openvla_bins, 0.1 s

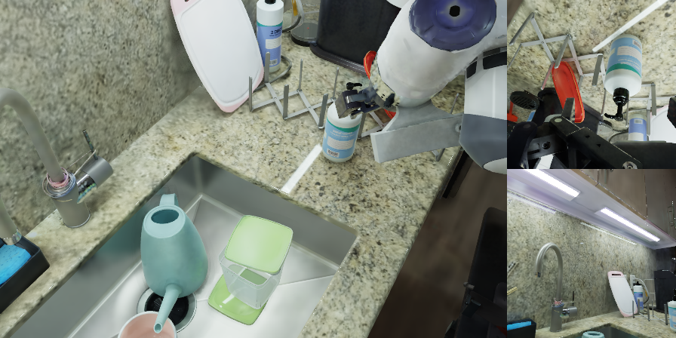R 204 -100 749, 8 11 99, -97 22 5, 88. Camera 871, 0 -67 -74

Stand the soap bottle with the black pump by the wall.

125 130 137 134 127 136 255
